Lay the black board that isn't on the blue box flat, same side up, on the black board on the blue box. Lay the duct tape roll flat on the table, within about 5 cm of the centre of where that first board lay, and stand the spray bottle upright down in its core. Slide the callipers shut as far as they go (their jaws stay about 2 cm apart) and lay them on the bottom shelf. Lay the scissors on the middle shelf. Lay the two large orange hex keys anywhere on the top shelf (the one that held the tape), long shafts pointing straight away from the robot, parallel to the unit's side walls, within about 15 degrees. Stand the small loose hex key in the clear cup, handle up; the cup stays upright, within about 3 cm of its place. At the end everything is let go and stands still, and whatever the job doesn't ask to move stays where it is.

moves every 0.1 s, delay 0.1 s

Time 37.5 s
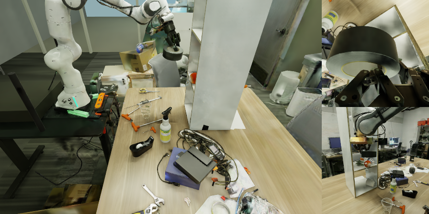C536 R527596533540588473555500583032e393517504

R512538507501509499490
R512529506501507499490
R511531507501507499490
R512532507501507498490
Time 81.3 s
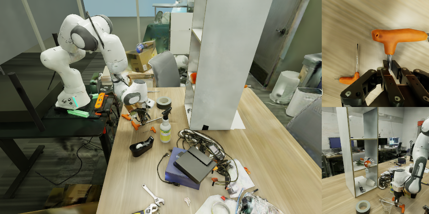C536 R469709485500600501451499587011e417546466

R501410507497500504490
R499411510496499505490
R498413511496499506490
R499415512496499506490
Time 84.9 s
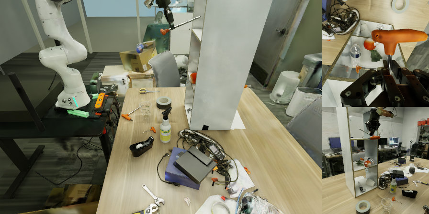C536 R518558518538593500485506599011e374511507

R543491513507505483490
R545496512506506482490
R548498511506507481490
R543498510506506483490
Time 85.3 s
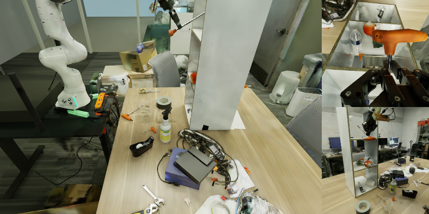C536 R529558520553585498494505600011e376512505

R545492511506504486490
R549483510506503487490
R552476509506503488490
R543477508507501491490
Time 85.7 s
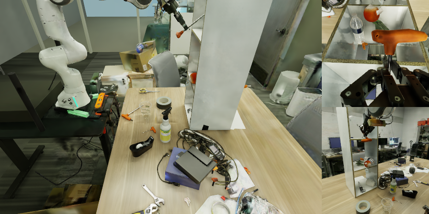C536 R540558522565575493502507600011e383513499

R549464505507500494490e545520476
R555451503507499496490e556527479
R547456502506499498490
R536470502505499499490
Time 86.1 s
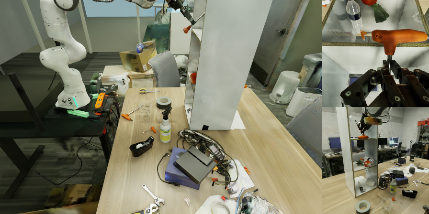C536 R549550523569572495503504600011e390516494

R525487500505499500490
R518495499504499501490
R513497499503499501490
R511496500
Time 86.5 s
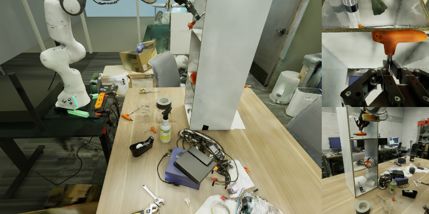C536 R554546523569572497503502600011e396519492

R510494500
R508493499
R505493498
R502495498
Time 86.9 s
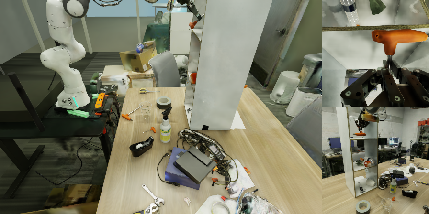C536 R557546523569573499503499600011e399521492

R500497499
R498499500
R498500501
R498501501
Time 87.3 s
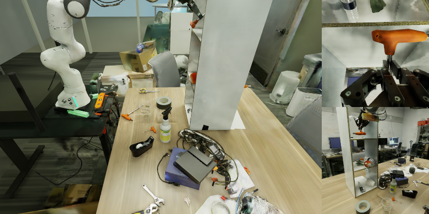C536 R557545523569572499502500600011e400521491

R498501500
R498501499
R498501499
R498501499
R498501499
R498501499
R498501499
R498501499
R498500499
R498500499
R498500499
R498499499
R512504498
R527509497
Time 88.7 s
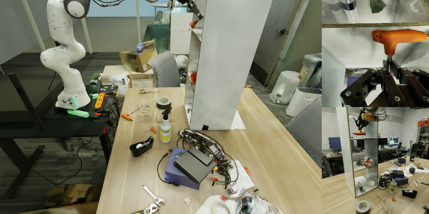C536 R557545523569572499502500600011e400521491

R531511498
R535519502
R535525505503500500490
R528521505503500500490
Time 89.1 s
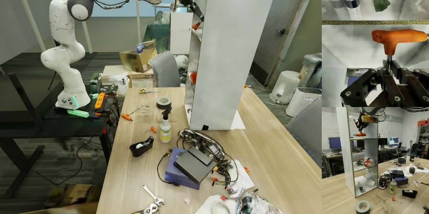C536 R561549521569572497502503600011e404524491

R524521506503500499490
R521519506503500499490
R518518506503501499490
R517520507503501499490
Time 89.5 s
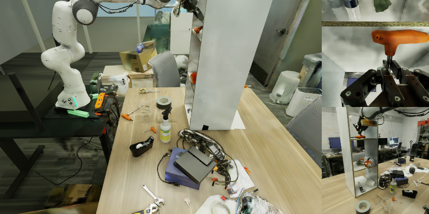C536 R565554521568573497501503600011e408527490

R516520507503501499490
R516520507503500499490
R515520507503500499490
R514519507503500499490
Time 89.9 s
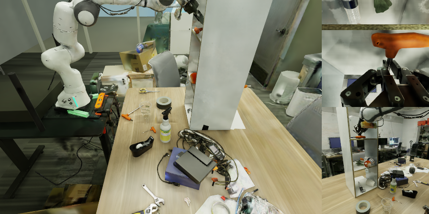C536 R567558521568573497502502600011e410528490

R513516507503500499490
R512515508503501498490
R511513508502501498490
R510511508
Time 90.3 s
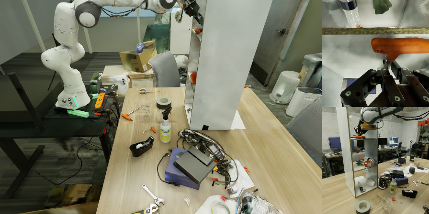C536 R568561521568573498502502600011e411529489

R509509508
R509508508
R509507508503500498490
R508507507
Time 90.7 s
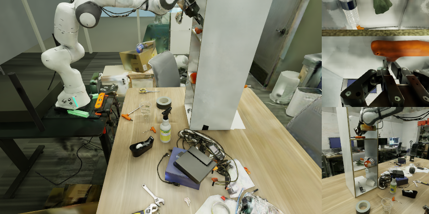C536 R569562521569573497502502600011e411530490

R506506505
R504505503
R502505502
R502505502
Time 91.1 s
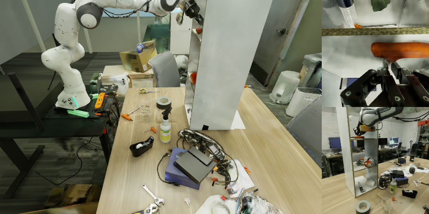C536 R570562522570571498502500600011e412530489

R501505501
R501505501
R500505501
R500505501
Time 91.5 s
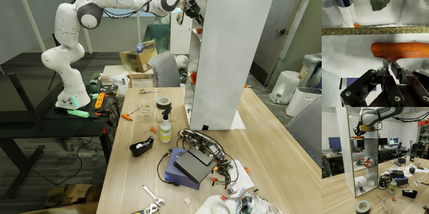C536 R570562523570571499502500600011e412531489

R499505500
R499505500
R498502500500500502518
R498500500500500502518
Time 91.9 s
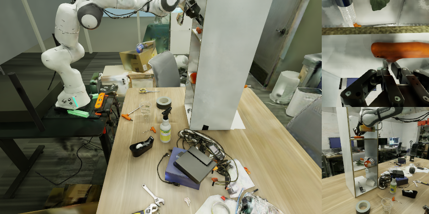C536 R571562523570571499502500600011e413531489

R498500500500500502517
R498496499499500501509
R486482497
R475468496
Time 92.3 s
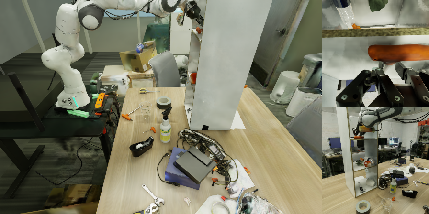C536 R571563524570572500501499600028e412531489

R460466495
R446467493
R435475491497501502500
R442486491495501502500
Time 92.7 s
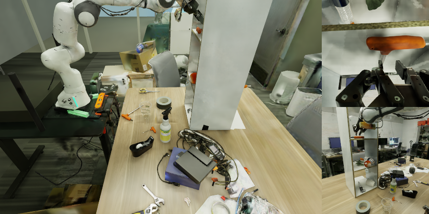C536 R566556525570571502502496600028e408527489

R441495487495504503500
R439501485496507504500
R438503483497508505500
R443508476497515506500
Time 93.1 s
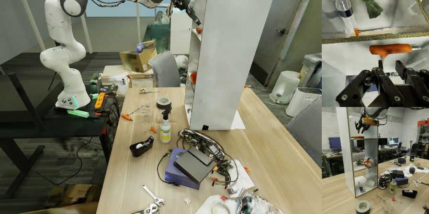C536 R552553523568573500506494600028e395519492

R449513471497520508500
R454520467498524510500
R458523466500526511500
R462523463500527510500
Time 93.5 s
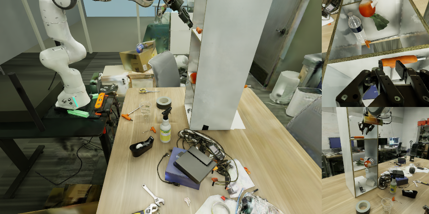C536 R541557517560579490525493597028e387515496

R464522462501528510500
R465523463501528510500
R466523464502528510500
R468525466503527510500
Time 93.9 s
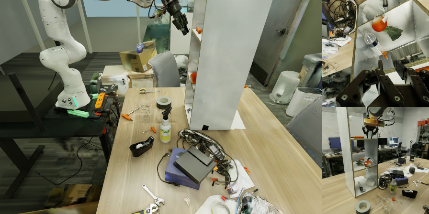C536 R535564509549585481547493588028e386514497

R469526467504527509500
R472529468505526509500
R474532469506526509500
R475535470507525509500
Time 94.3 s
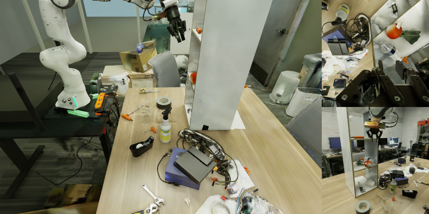C536 R528574499533591475572493569028e387515495

R476537471508525509500
R477538472510524508500
R477539474511524508500
R481528482509518506500
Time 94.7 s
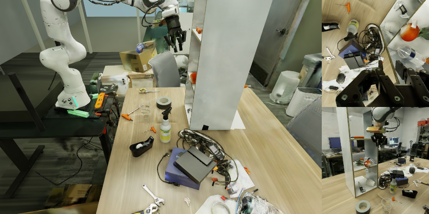C536 R524584492522595476585494552028e390516492

R481527482508518506500
R480528481509519505500
R481522484507516505500e498499500
R480526481508518504500e498499499
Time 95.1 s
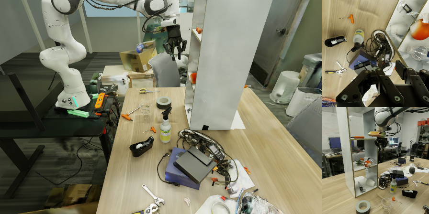C536 R522594486513597481593494535028e393518488

R480528480508520504500
R483522486506517503500
R484526484506518502500
R485529483507520501500
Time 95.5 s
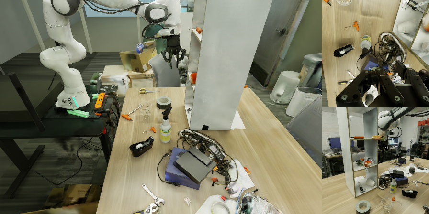C536 R518604479505599486599497516028e395519486

R486523486506517500500
R485526482506518500500
R485528480506521500500
R486522483505518500500
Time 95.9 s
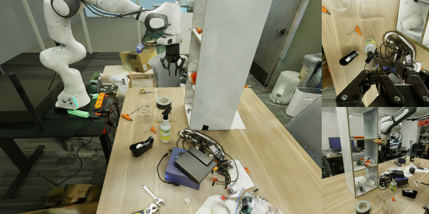C536 R516614474502599490600498498028e397521483

R486525481505519500500
R486528480506521500500
R487521484505518499500
R486525482505519499500
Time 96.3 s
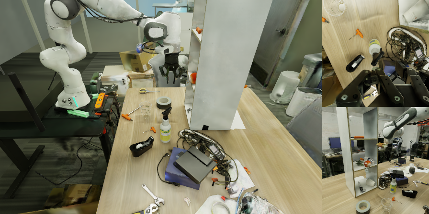C536 R514622468500600493598499481028e398522481

R486527480504521499500
R487520484504518499500
R487522483504519499500
R488520483504518499500
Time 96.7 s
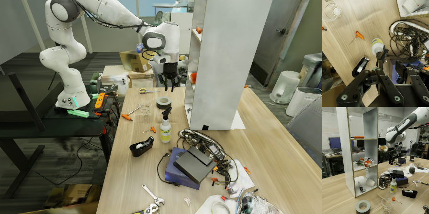C536 R512632462499600496593500462028e400524477

R488519484503518499500
R490512488503513499500
R491509490502512498500
R491507492502511498500
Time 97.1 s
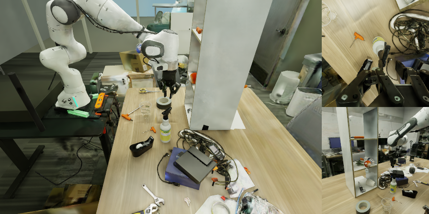C536 R510638458499600498587500451028e401526475

R491505492502510498500
R491505492502509499500
R491503493502508499500
R492503494502508499500e496496503
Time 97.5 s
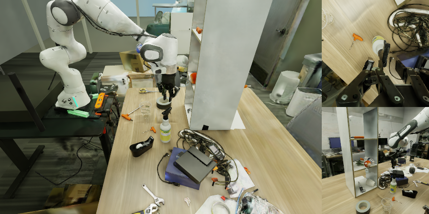C536 R510641456499600499582500443028e402527474

R492502494502507499500
R493502494502507499500
R494500497501506499500
R495497499501505499500
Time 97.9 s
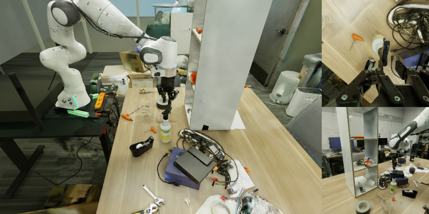C536 R509644453499600499579501438028e402528474

R495495501501503499500
R495494501501502499500
R495493500
R495493500
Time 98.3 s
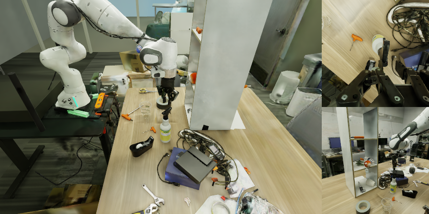C536 R509645454499600500578501437028e403528474

R494494500
R494494500
R494494500
R495495500
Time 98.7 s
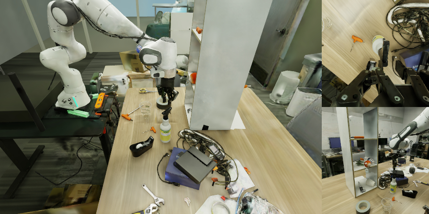C536 R508644454499600500577501436028e402527474

R496497499
R498499499
hold
hold
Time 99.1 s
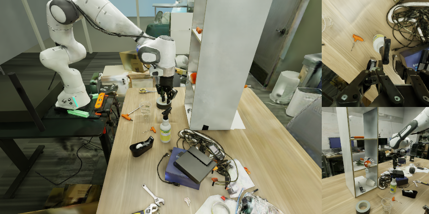C536 R507643454500600500577500436028e401526475

R502501500
R502501500
R502501501
R502501501
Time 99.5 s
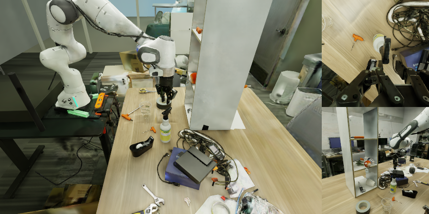C536 R507643453500600500577500436028e401526475

R502501501
R502501501
R502501501
R502501501
R502501501
R502501500
R502501500
R502501499
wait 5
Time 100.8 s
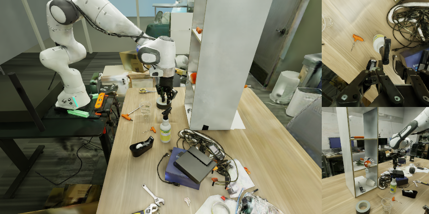C536 R507643453500600500577500436028e401526474

hold
hold
hold
hold
R500514500500501500531
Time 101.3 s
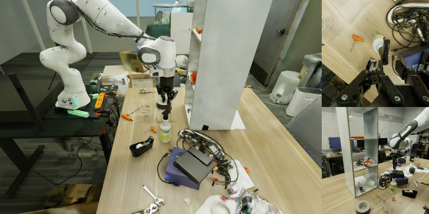C536 R508643453500600500577500436028e402527474

R501528499500502500531
R502540497500503500528
R502547495499504500520
R501538494498504500511
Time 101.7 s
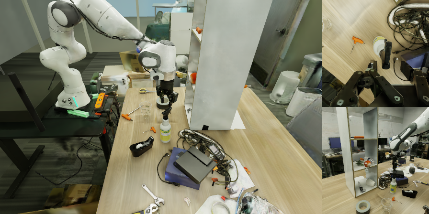C536 R508651454500600503577502436057e404529472

R501533495497503500500
R501527496497502500500
R502524497496502500500
R502521497496502500500
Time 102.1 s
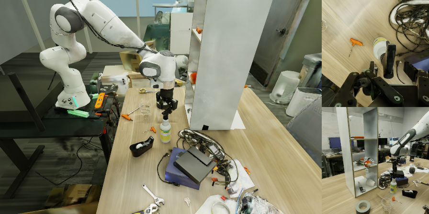C536 R508660453500600504576503435060e407533469

R502516497496502500500
R502514496496501500500
R501512496496501500500
R501511495496501500500
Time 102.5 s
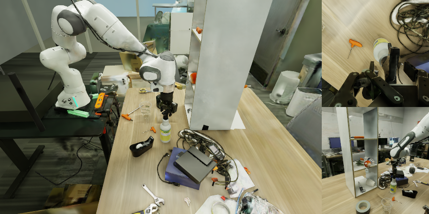C536 R508665454500600504576503435060e409535468

R501511496496502500500
R501511496496502500500
R502512496496502500500
R502509496496501500500
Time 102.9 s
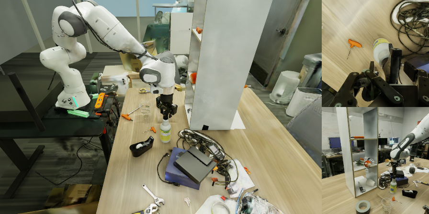C536 R508668454500600504575503434060e410537467

R502506496496501500500
R501503496496501500500
R501502496496501500500
R501501496496502500500
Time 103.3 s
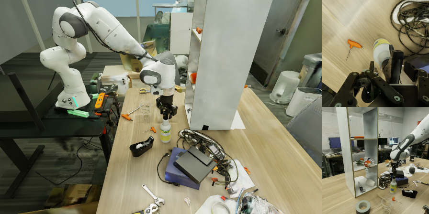C536 R508669454500600504576503435060e411538467

R501501496496502500500
R501501497497501500500
hold
hold
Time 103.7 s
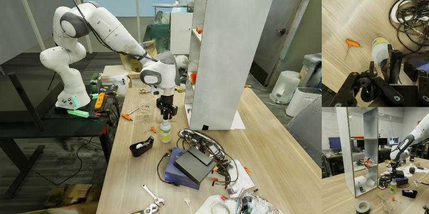C536 R509670453500600501575501434060e411538468

hold
hold
hold
hold
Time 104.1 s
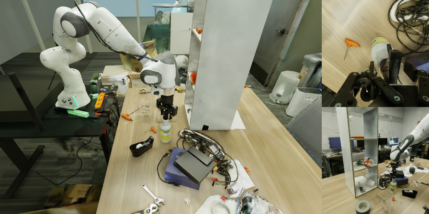C536 R509670453500600500575500434060e412538468

hold
hold
R499499500500500500460
R499499500500500500460
R499499500500500500460
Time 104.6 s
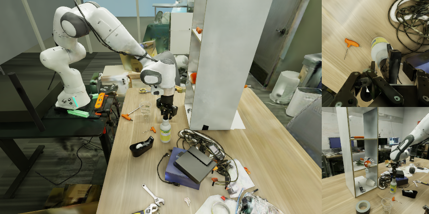C536 R509670452500600500575500434052e412538468

R499499500500500500460
R499499500500500500461
R499499500500500500468
R499499500500500500468
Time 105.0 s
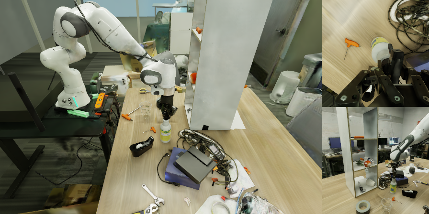C536 R509670452500600500575500434032e411538468

R499499500500500500468
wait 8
R499477505500499499490
R498454510
R496455525500495498490
R491464539500492498490
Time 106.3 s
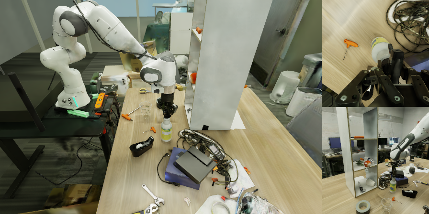C536 R510663453502600499575498434032e409535470

R487479551500490499490
R486492542500492500490
R489498542500492498490
R491499541500492497490
